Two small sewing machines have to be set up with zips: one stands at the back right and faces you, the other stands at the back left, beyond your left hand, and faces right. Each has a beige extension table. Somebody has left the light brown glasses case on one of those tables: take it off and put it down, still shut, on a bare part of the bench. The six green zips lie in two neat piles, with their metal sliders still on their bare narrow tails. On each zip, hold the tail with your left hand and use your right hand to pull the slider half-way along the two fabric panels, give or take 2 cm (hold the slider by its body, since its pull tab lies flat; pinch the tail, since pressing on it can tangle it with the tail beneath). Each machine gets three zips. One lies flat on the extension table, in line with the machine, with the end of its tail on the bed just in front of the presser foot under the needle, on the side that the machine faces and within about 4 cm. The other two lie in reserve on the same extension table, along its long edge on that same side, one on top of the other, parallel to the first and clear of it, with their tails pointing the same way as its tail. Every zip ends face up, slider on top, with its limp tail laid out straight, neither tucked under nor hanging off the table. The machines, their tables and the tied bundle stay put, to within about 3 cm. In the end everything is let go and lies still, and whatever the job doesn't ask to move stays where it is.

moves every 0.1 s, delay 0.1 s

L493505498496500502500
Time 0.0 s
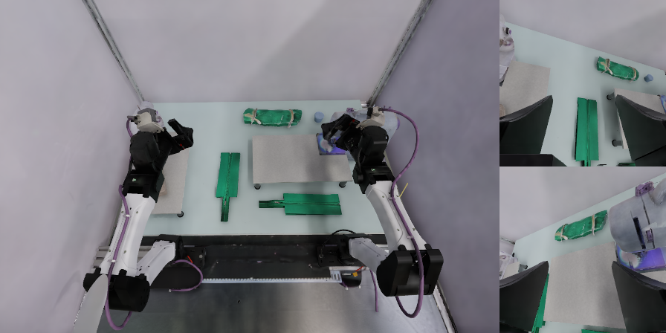C559 R570671388487521597586552500087 L439664381509520598592461500087

L487511496493500504500
L475519493487500507500
L468522491484501510500
L477513492487503508500
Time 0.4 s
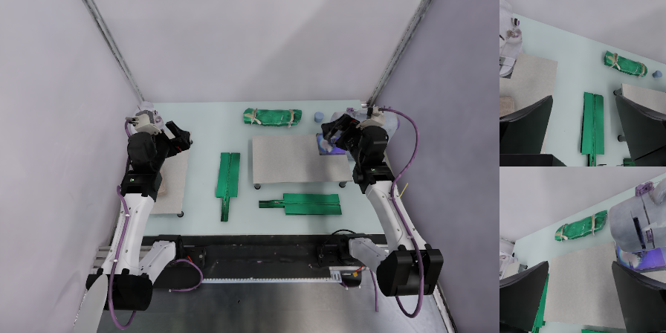C559 R570671388487521597586552500087 L434669379505528596593464506087

L479511491487504509500
L479513490485505509500
L482507491489504508500
L477508491488503508500
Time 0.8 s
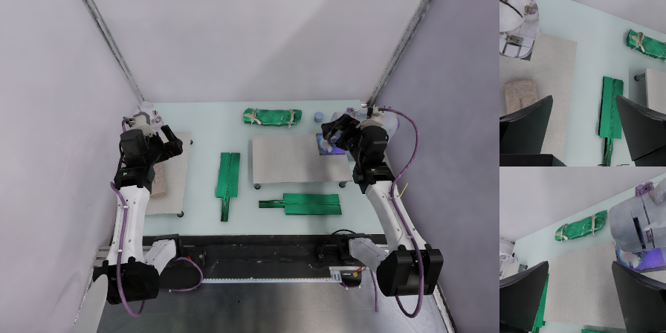C559 R570671388487521597586552500087 L425677377502546589595472512087

L476512490486503509500
L480507492489503507500
L476511492487502508500
L475514490486502508500
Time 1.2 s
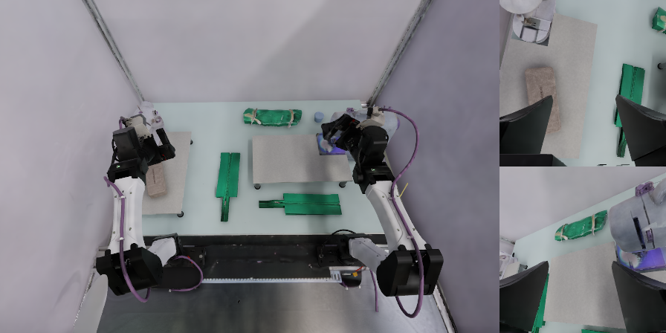C559 R570671388487521597586552500087 L418684375498559581597480517087

L479507493489502507500
L476512493487500507500
L475513492487500507500
L475510494489499507500
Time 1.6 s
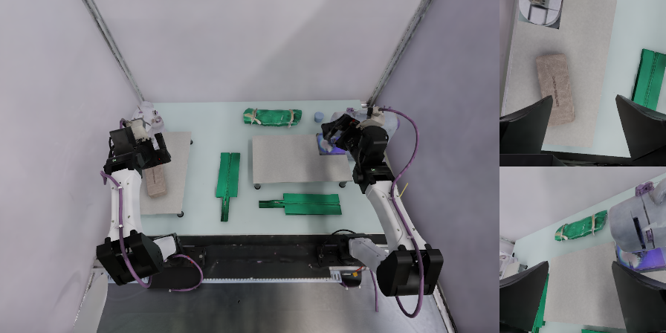C559 R570671388487521597586552500087 L412691372496571571597487519087

L474511494489498506500
L478508495491499506500
L480505496493499506500
L482501497495499505500
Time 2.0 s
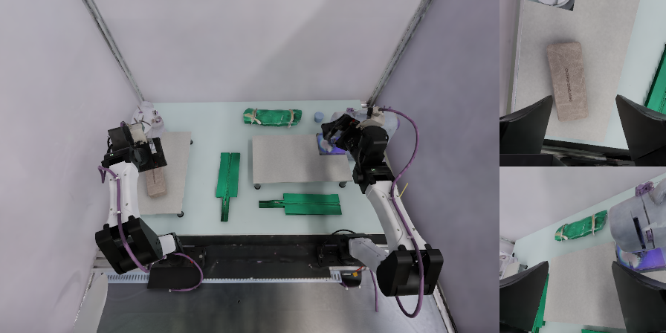C559 R570671388487521597586552500087 L407698370492579560597493522087

L485499498497499505500
L487499499498499504500
L488498500498499504500
L488500500498499503500
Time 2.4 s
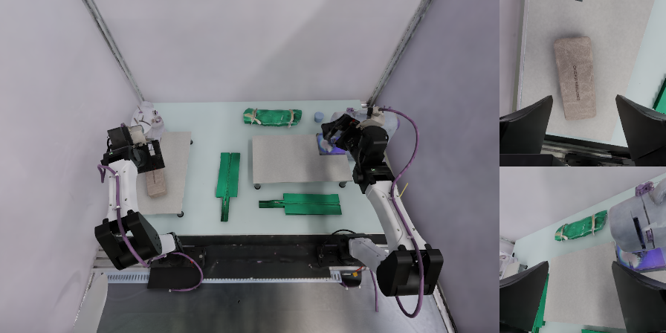C559 R570671388487521597586552500087 L404701369490582556597496523087

L489501500498499503500
L490501500499499503500
L491501500
L493500501
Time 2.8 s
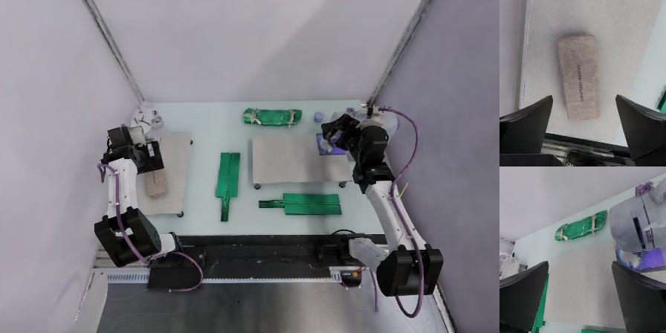C559 R570671388487521597586552500087 L403702369489583554597498524087

L493500501
L494499501
L494500501
L494499501
L494500501
L495500501
L497500501
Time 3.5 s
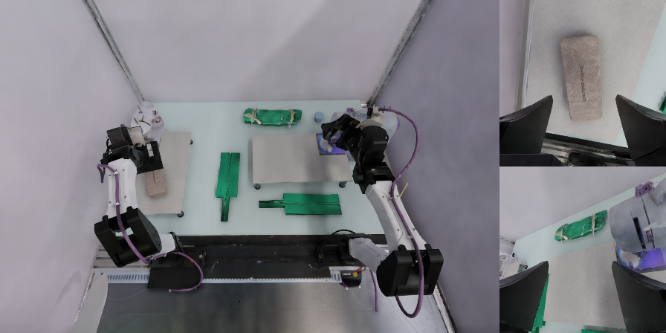C559 R570671388487521597586552500087 L401702369487583554597499524087

hold
hold
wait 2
L500508503499497499500
L500515506499493499500
